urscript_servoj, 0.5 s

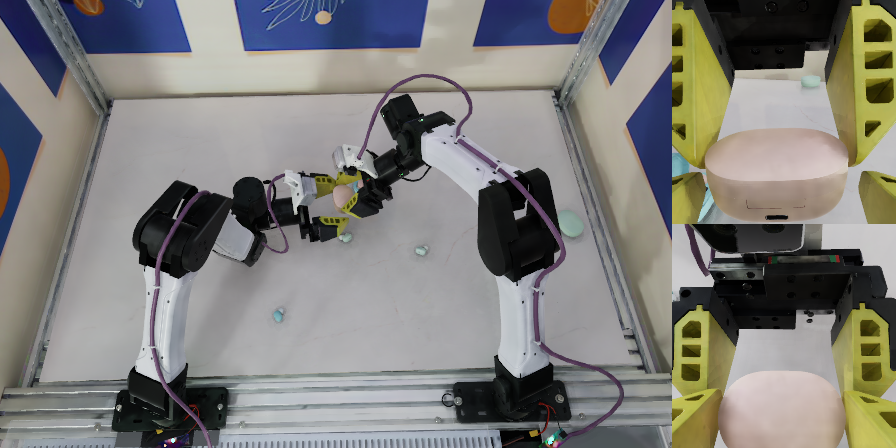R joints 23 121 99 -52 -50 -68, 373 -15 127, -13 78 -61, 99 15 -2, 60. L joints -23 128 52 78 59 -1, 370 -9 103, 14 -99 0, -99 -14 1, 75. Camera -179 -1 959, 51 0 -86, -2 -100 -2
servoj([0.3945, 2.1132, 1.7251, -0.9058, -0.8707, -1.1805]) # right
rq_move(91) # right
servoj([-0.3980, 2.2413, 0.9100, 1.3531, 1.0273, -0.0136]) # left
rq_move(50) # left

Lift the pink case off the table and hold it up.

rq_move(104) # right
servoj([-0.4059, 2.2453, 0.9145, 1.3385, 1.0031, -0.0092]) # left
rq_move(49) # left
